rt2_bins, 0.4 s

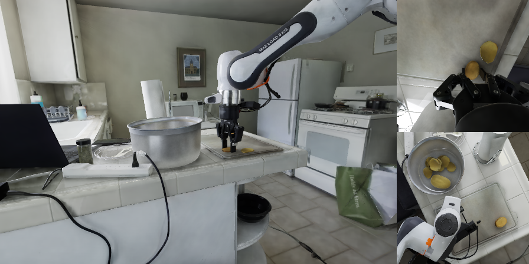R 650 70 18, 0 1 -100, -95 30 1, 48. Camera 219 692 243, 67 -71 -21, -73 -68 -3

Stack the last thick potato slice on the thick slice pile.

0 128 128 133 128 129 128 159
